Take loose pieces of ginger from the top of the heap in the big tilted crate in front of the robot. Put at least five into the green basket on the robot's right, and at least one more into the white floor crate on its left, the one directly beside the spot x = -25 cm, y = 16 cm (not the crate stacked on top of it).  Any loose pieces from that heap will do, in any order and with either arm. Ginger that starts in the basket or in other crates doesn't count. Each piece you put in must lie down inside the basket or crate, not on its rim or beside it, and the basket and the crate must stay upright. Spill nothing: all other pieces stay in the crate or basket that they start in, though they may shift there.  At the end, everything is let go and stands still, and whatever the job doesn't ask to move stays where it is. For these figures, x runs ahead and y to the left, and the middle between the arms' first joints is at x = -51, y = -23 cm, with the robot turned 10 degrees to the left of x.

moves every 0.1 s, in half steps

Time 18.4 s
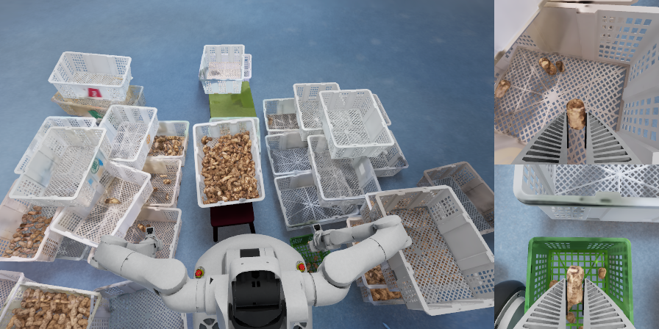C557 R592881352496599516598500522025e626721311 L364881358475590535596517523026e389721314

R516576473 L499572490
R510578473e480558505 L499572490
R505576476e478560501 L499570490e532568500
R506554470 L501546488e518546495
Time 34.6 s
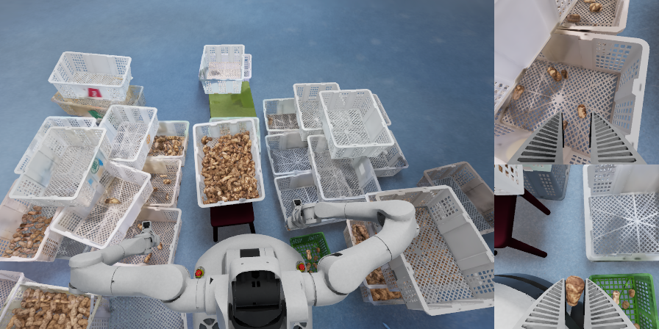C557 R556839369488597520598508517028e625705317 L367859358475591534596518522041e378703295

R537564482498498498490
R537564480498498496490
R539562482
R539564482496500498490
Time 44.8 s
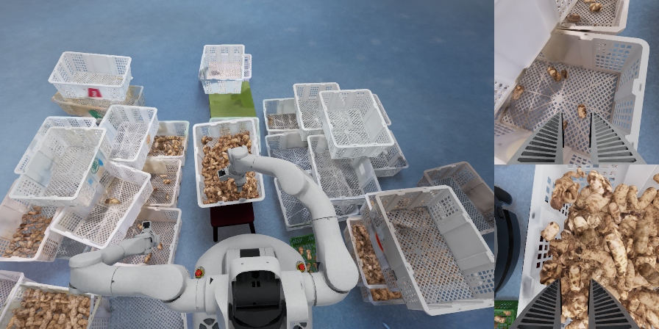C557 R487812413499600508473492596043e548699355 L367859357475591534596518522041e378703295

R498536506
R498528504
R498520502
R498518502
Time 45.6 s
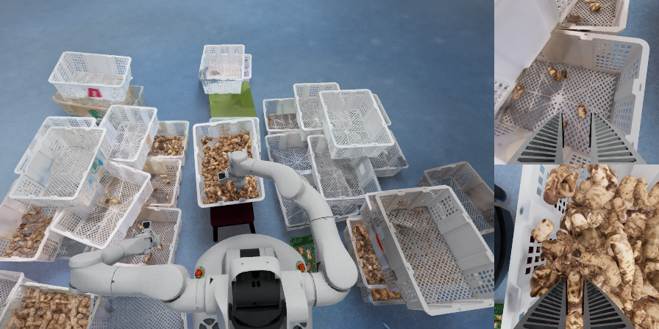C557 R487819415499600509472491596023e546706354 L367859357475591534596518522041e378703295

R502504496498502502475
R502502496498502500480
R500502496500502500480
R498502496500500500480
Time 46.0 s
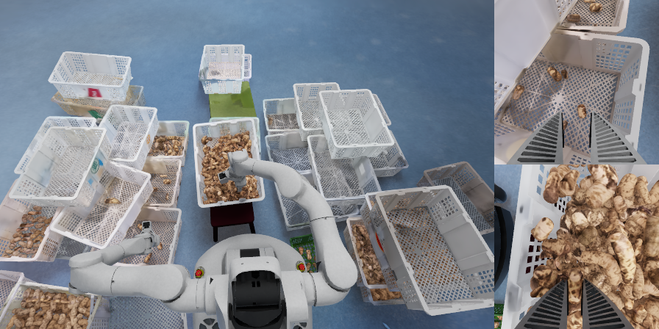C557 R487819415499600509472491596021e547706354 L367859357475591534596518522041e378703295

R498488496
R498472496
R500444498
R498424504
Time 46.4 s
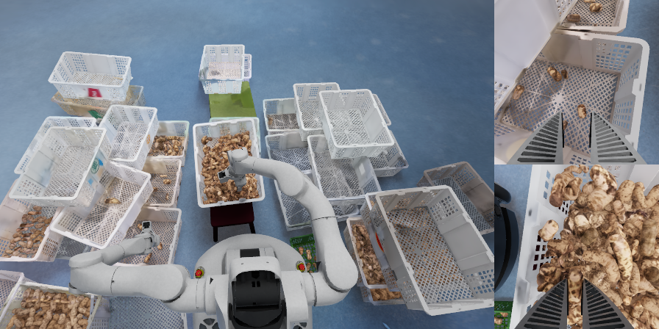C557 R487813414499600508471492596021e548702355 L367859357475591534596518522041e378703295

R498432506
R498446504
R498468500
R498484502
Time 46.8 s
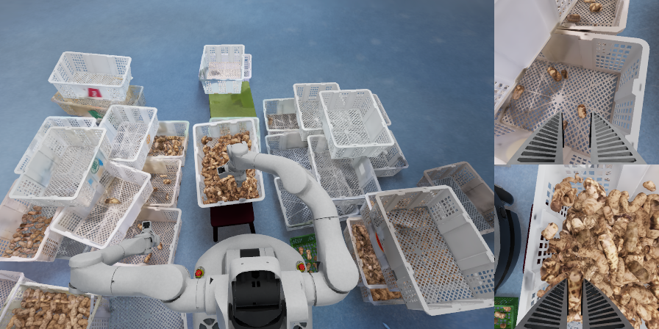C557 R487805414499600508472492596021e549696355 L367859357475591534596518522041e378703295

R498494500
R498494500
R498494500
R498494500
R498496500
hold
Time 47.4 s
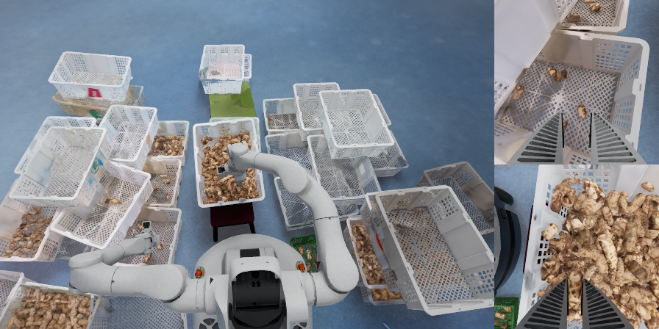C557 R487804414499600508472492596021e550695355 L367859357475591534596518522041e378703295

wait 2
R517494487
R536488474
R550482469500502500490
R556480465
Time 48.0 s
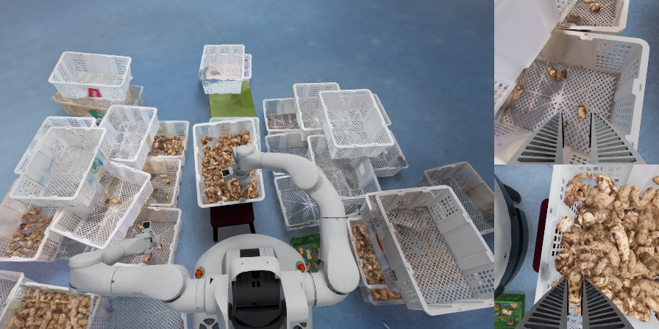C557 R494803408499600507472493596021e558690355 L367859357475591534596518522041e378703295

R560480465
R560482465
R560486463500502500490e569482492
R562492464e569488490
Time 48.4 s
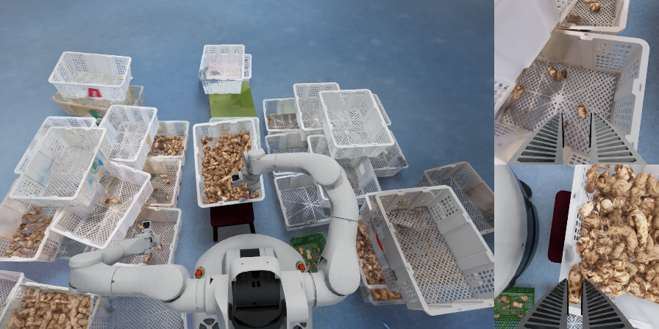C557 R505800399499600507473493596021e571684354 L367859357475591534596518522041e378703295

R562496466
R562496464500500500490
R562498462
R560500463498502500490
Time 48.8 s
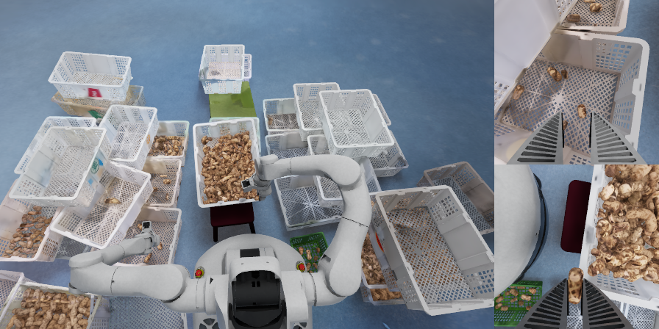C557 R517799391499600506473494596021e583681351 L367859357475591534596518522041e378703295

R560504461
R560508461
R558514461e560512475
R556518463e558520475
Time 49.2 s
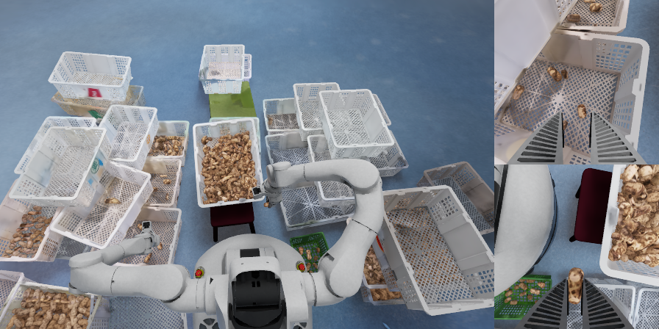C557 R529801383499600505473494596021e595681346 L367859357475591534596518522041e378703295

R554526463500502500490
R554534461
R550538467498502500490
R548540471
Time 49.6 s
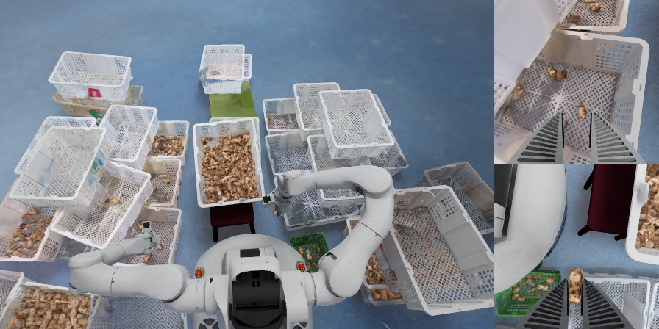C557 R540808375500600504475496597021e604684341 L367859357475591534596518522041e378703295

R542546472
R538550470
R538552468
R536554466e531540476
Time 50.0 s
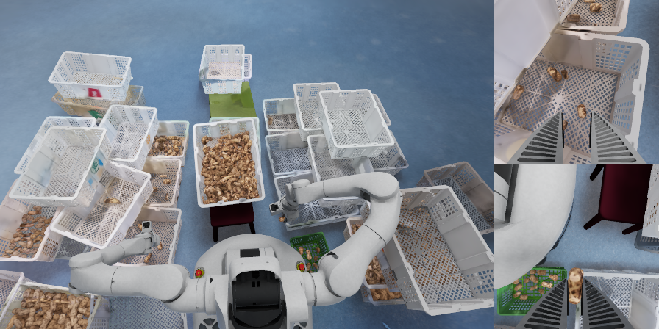C557 R548817370499600505475495597021e611688336 L367859357475591534596518522041e378703295

R536554466498500500490e531542476
R540558462
R542558466
R538556466
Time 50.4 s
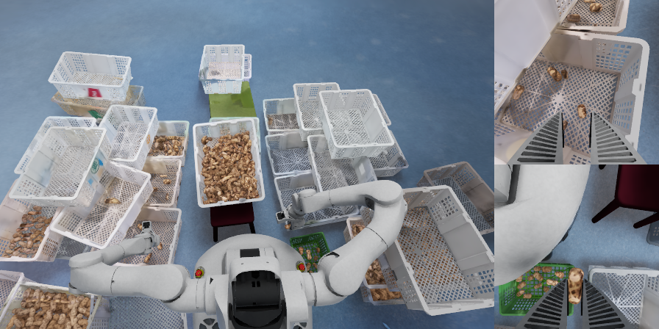C557 R556828363500600504475497597021e616695331 L367859357475591534596518522041e378703295

R536556466498502502490
R536556466
R538556468
R538554468
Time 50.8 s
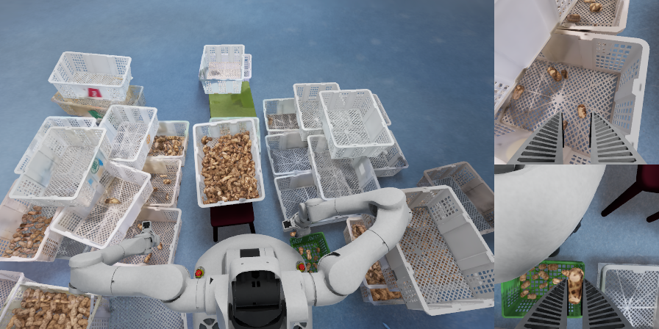C557 R564838357500600503476497597021e620699326 L367859357475591534596518522041e378703295

R538554468498500500490
R538556470
R540556470e518534467
R540556466e520536461
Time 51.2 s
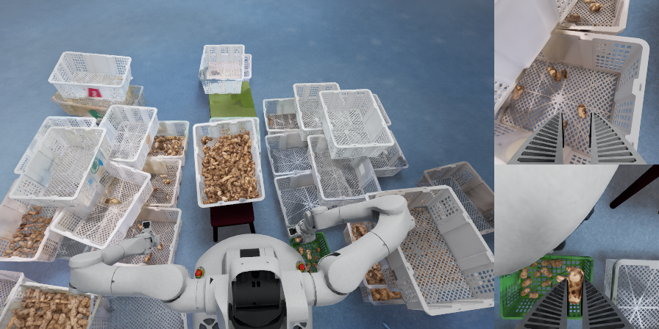C557 R572848352500600503476497597021e623703321 L367859357475591534596518522041e378703295

R543558456496502500490
R542558460
R542558466
R542558464498502500490e514534463
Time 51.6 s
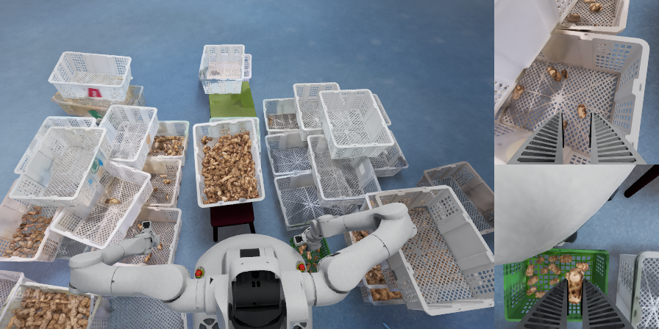C557 R580858346500600502477498597021e626708316 L367859357475591534596518522041e378703295

R542556462e512536461
R543558452
R543558456
R542558460496500500490
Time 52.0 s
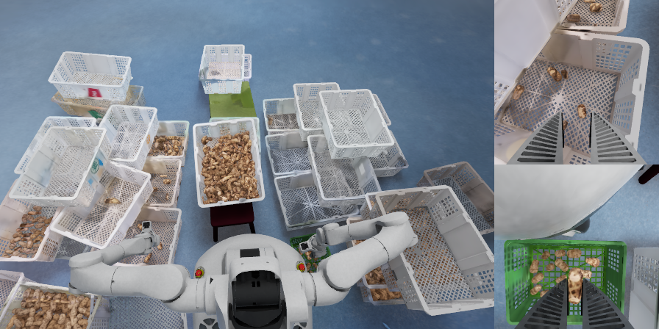C557 R588869340500600501478499598021e627714310 L367859357475591534596518522041e378703295

R540560462
R538560466e501534484
R532566468e497540488
R530572462
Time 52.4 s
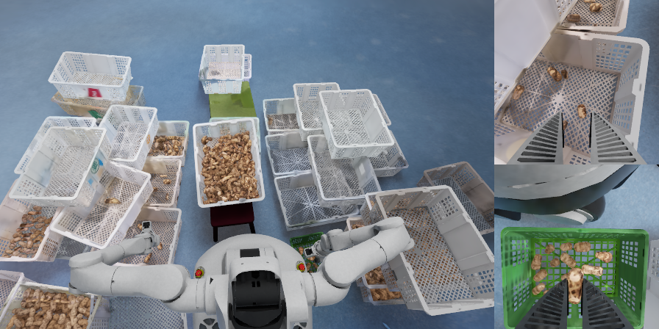C557 R595880336500600501478499598021e627720309 L367859357475591534596518522041e378703295

R522574463
R516572469
R509548475
R503542478
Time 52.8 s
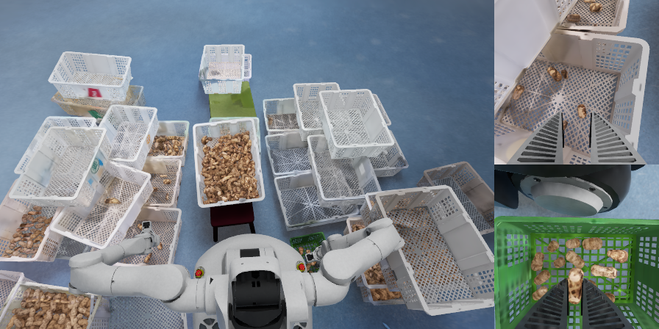C557 R597892333501600500478500598021e624727311 L367859357475591534596518522041e378703295

R501542490
R501542488
R501536486
R499530488
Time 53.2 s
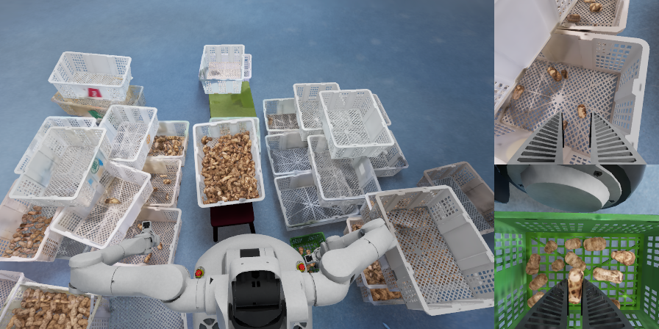C557 R598898332501600500478500598021e621732312 L367859357475591534596518522041e378703295

R499524490
R498520492
R498518492
R498516492
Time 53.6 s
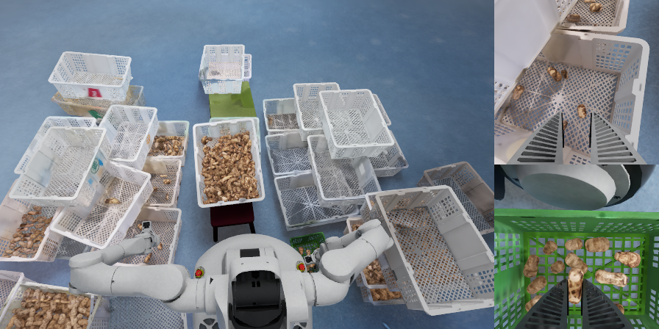C557 R598902332501600500478500597021e620735313 L367859357475591534596518522041e378703295

R498514494
R498514494
R498514494
R498510494498500500517
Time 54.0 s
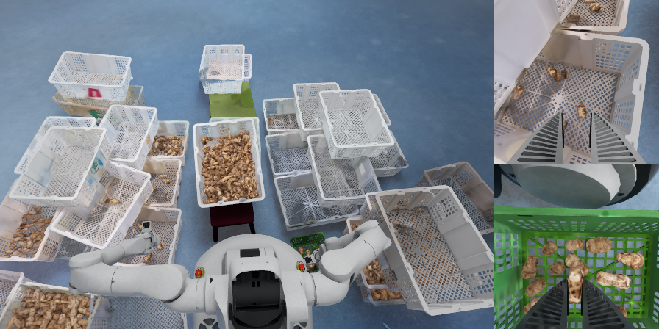C557 R598904332501600500478500598021e619737313 L367859357475591534596518522041e378703295

R498504494498500500517
R498502494498500500516e503504490
R500502494e503504488
R505504486
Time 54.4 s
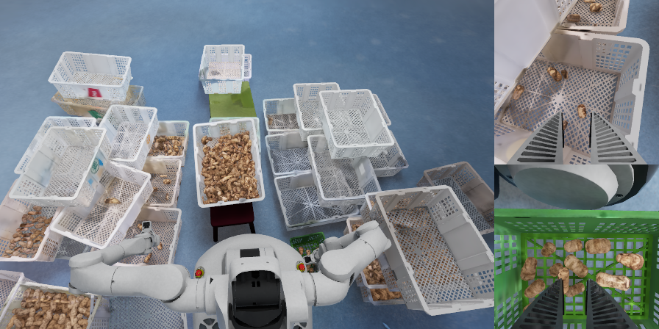C557 R597904332501600499478501598035e619737312 L367859357475591534596518522041e378703295

R502502494
hold
hold
hold
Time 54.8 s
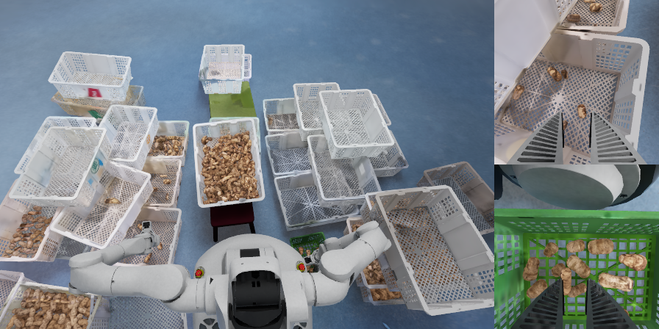C557 R597904331501600499478501598035e619737312 L367859357475591534596518522041e378703295

hold
hold
hold
R500476500
R500452500
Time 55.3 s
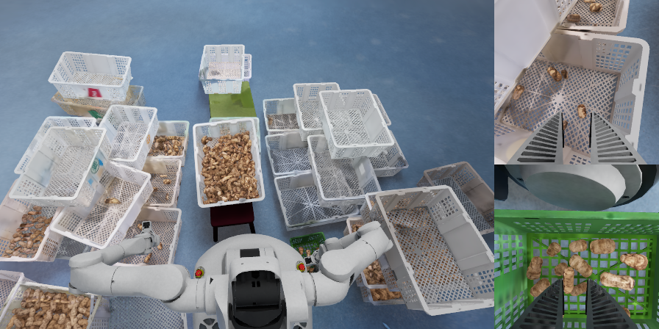C557 R598902330501600498478502597036e621735311 L367859357475591534596518522041e378703295

R493418512
R489396521
R474388541506500502508
R461388554508498502508e528440464
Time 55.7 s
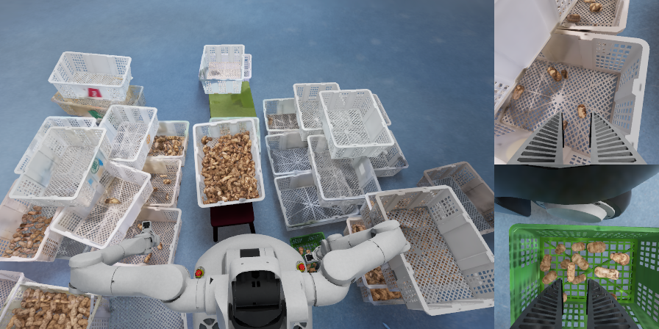C557 R595883331501600498476502597040e627723307 L367859357475591534596518522041e378703295

R444394563508496504505e519452477
R438402561508496504500
R434404568508494502500
R432406566508494502500
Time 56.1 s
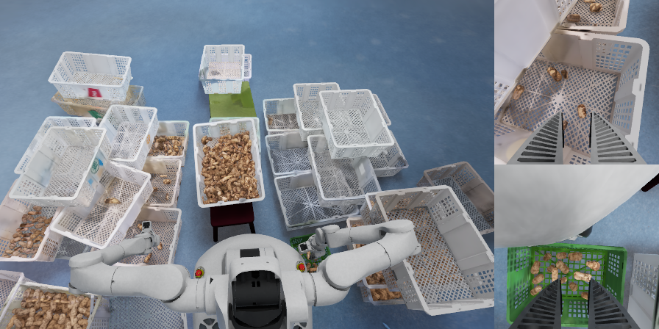C557 R583864341499600501473498596042e629715306 L367859357475591534596518522041e378703295

R432408564508494502500
R432410562508494502500
R430408562506494502500
R433410556506494502500
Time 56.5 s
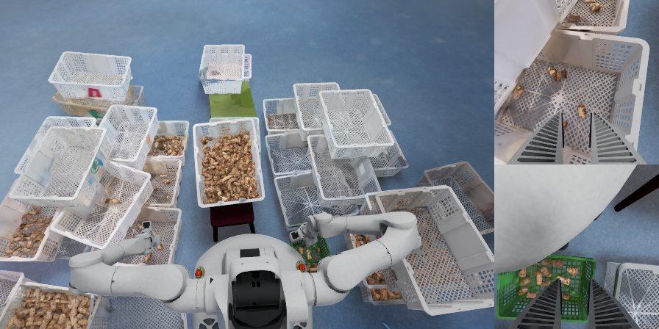C557 R570847352498600505469494595042e628710311 L367859357475591534596518522041e378703295

R433410554506494502500
R433410552506494502500e481466549
R433410552506492502500
R433410554506492502500
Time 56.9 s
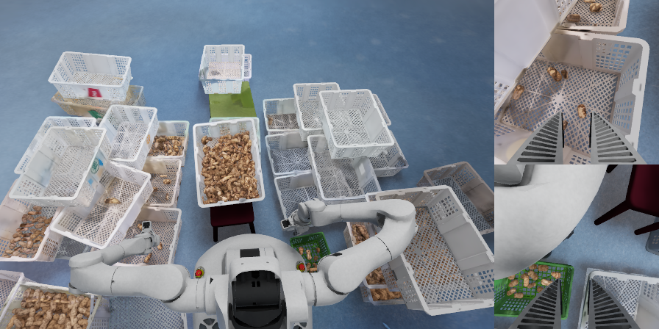C557 R557829363496600509466490593042e624704320 L367859357475591534596518522041e378703295

R435412550504492500500
R437412548504492500500
R437418548504494500500
R441424549506494500500
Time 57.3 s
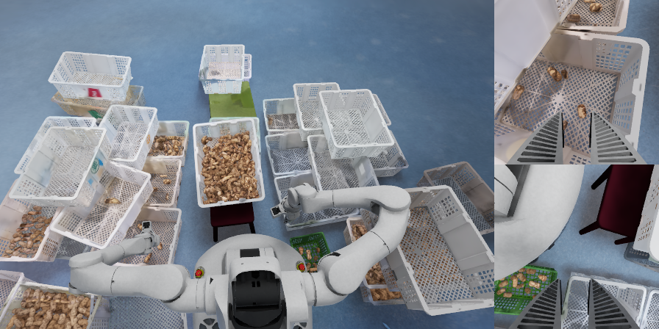C557 R543812373494599511461487591042e617698330 L367859357475591534596518522041e378703295

R447442543504494500500e468484536
R452452539502496500500e470492534
R454470533502496500500
R450476533
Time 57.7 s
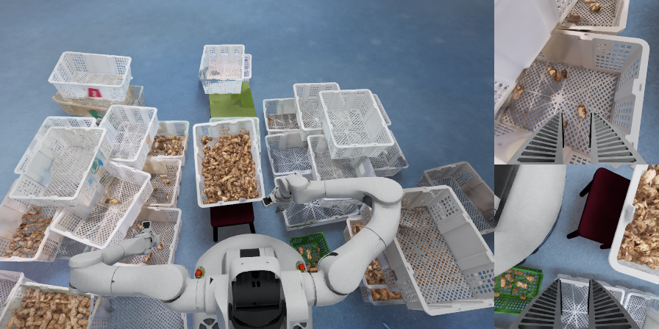C557 R533802382493599514459484590042e610695337 L367859357475591534596518522041e378703295

R448480533500496502500
R446484537502496502500
R442490535502494502500
R440494535
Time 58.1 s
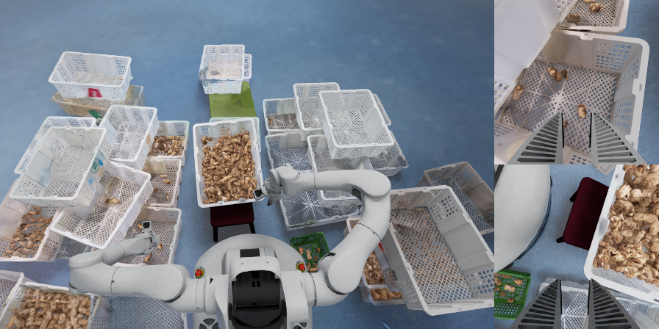C557 R523799390492598516457482588042e602694344 L367859357475591534596518522041e378703295

R438498536500496500500
R438502536502494500500
R438502534500494500500
R438502536500494502500
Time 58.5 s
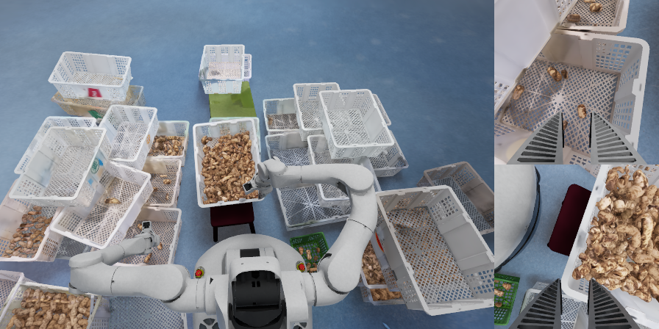C557 R511798399491598517454481587042e591695350 L367859357475591534596518522041e378703295

R438500540502494502500e447522523
R438502540e447524521
R438506536502496500500
R438504538502494500500
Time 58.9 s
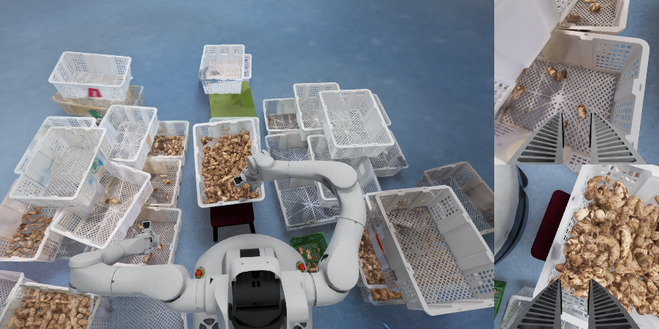C557 R500798408490598519453479585042e580699354 L367859357475591534596518522041e378703295

R438500538502494502500
R438500538502494502500
R436500538
R436500538502496500500
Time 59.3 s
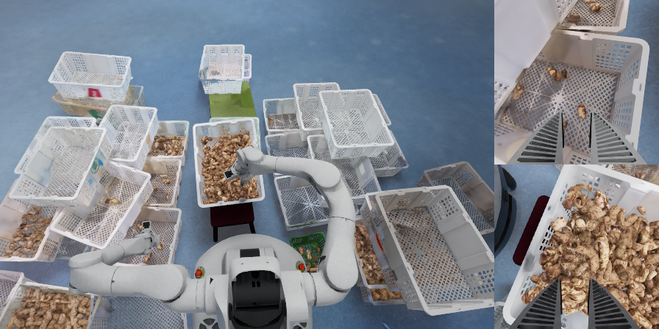C557 R488797417489597520451477584042e569701356 L367859357475591534596518522041e378703295

R459502522
R465504516502496502500
R465504522
R463504522
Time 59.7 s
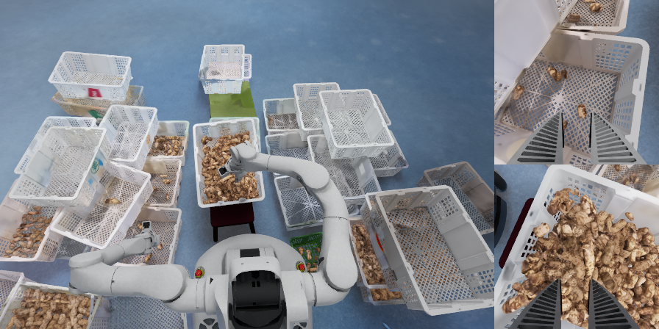C557 R481798421488597521450476583042e561703356 L367859357475591534596518522041e378703295

R471504514500496500500
R477508509
R482510507502496500500
R486512507
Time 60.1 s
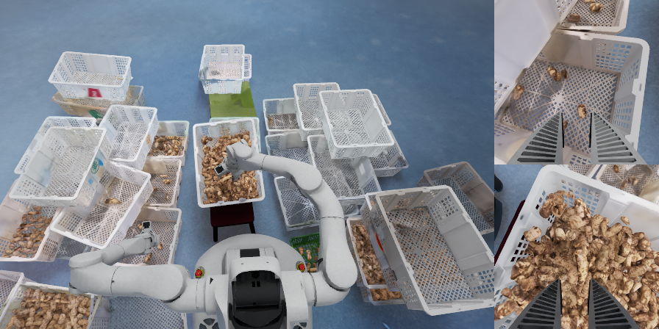C557 R478799424488597521449476582042e556706356 L367859357475591534596518522041e378703295

R488510507
R490510507
R490510505502496500500
R492510506
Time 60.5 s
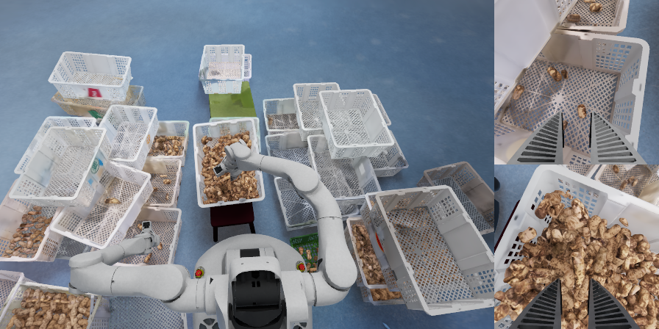C557 R476801425488597522448475581042e554707355 L367859357475591534596518522041e378703295

R492508508
R492506506
R496504502
hold
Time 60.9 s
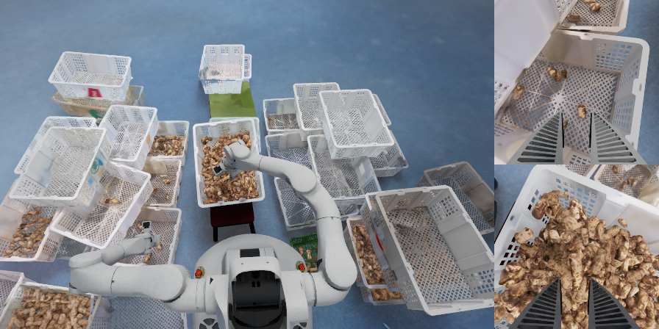C557 R475801426487597522447475581043e552708355 L367859357475591534596518522041e378703295

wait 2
R496518506
R493534510
R491544510
R489546509
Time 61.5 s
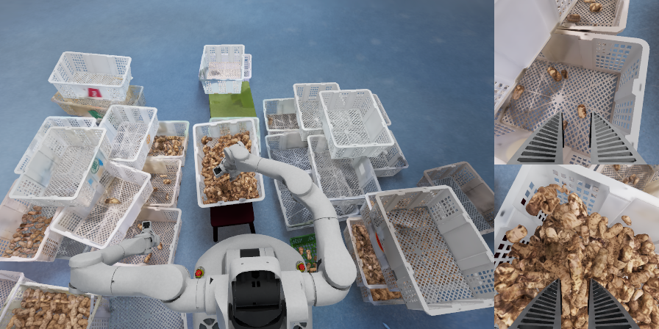C557 R474808428488597522447475581043e549712354 L367859357475591534596518522041e378703295

R492536508
R492526504
R494520504
R494518504
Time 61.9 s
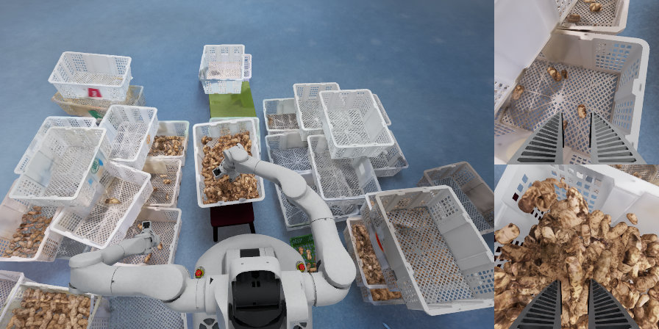C557 R473813429487597522447475581043e546716353 L367859357475591534596518522041e378703295

R496516502
R496512502
R498508502500498502460
R498504502500498502460
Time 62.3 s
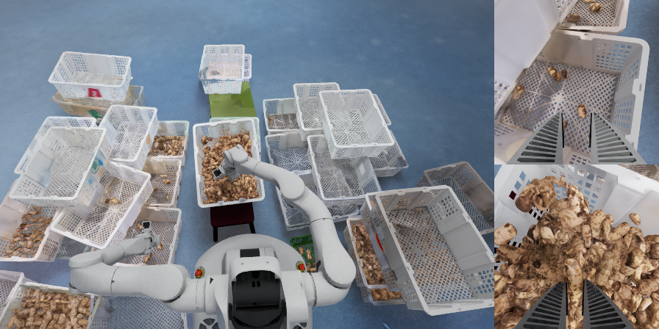C557 R473815429487597522447475581023e545718352 L367859357475591534596518522041e378703295

R498500500500500500476
R498500500500500500479
R498500500500500500479
R500500500500500500479
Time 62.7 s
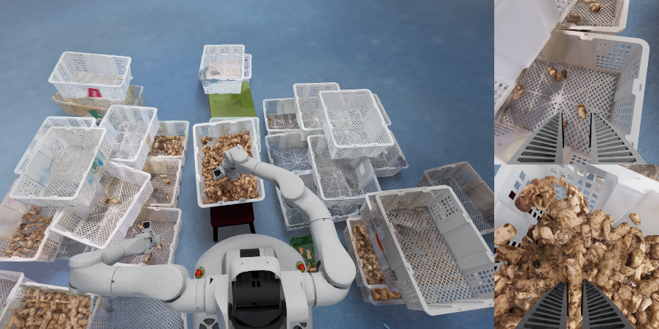C557 R473815430487597522447475581021e545718352 L367859357475591534596518522041e378703295

R500484500
R500470500
R500442502
R498424502
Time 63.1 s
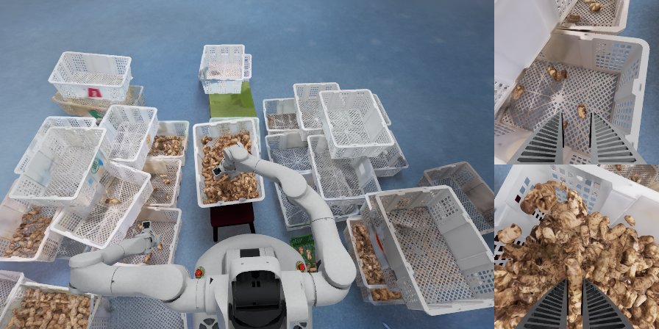C557 R473809429487597521446475581021e546714353 L367859357475591534596518522041e378703295

R498430504
R498446504
R498468502
R498484500
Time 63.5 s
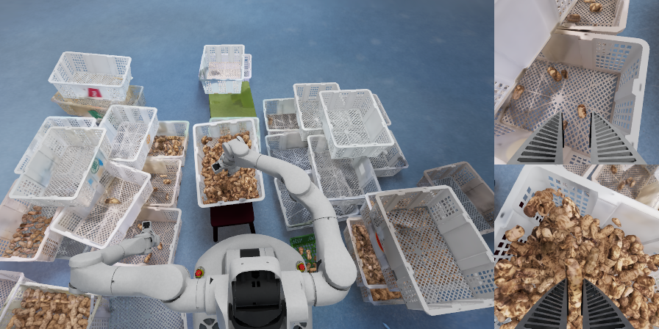C557 R473801430487597522446475580021e548709354 L367859357475591534596518522041e378703295

R496492498
R496494498
R496494498
R496494498
R498496500
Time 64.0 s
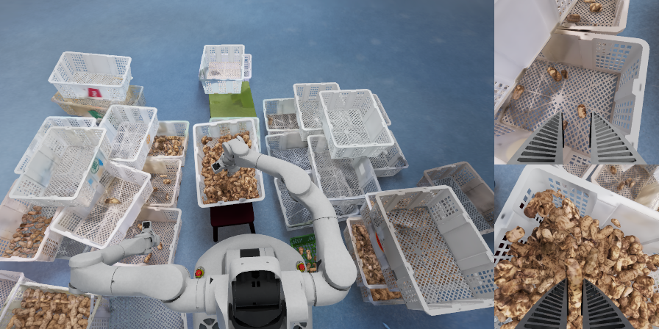C557 R473800429487597522447475581021e548709354 L367859357475591534596518522041e378703295

hold
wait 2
R519498487500506502490
R537498476498512502490
R558496471498516502490
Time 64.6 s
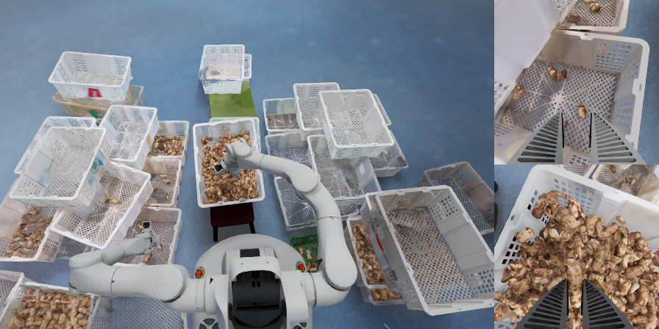C557 R477800425487597521451475584021e555707355 L367859357475591534596518522041e378703295

R564494470500518502490
R568494468500518502490
R568494468498518502490
R566494468498518504490
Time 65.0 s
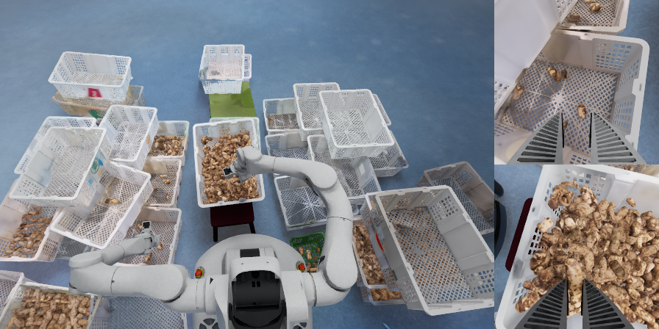C557 R490799418488597521462476589021e569704356 L367859357475591534596518522041e378703295

R566496468500518504490
R568498466500518502490
R568498466498520502490
R566498466498520502490e559514483
